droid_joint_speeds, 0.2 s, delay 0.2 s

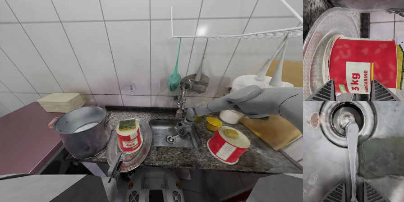R joints 13 -32 -139 -63 26 -1 32, 434 -266 27, 15 7 -99, 93 34 17, 25. L joints 143 48 28 -139 -109 -48 -28, 108 203 249, 95 -4 -30, 30 -2 95, 55. Base. Camera -110 26 774, 84 0 -54, 0 -100 -1

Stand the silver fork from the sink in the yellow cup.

[-0.04, 0.02, 0.01, 0.07, 0.00, 0.03, 0.00, 0.80, 0.00, 0.00, 0.00, 0.00, 0.00, 0.00, 0.00, 0.53, 0.000, 0.000, 0.00]
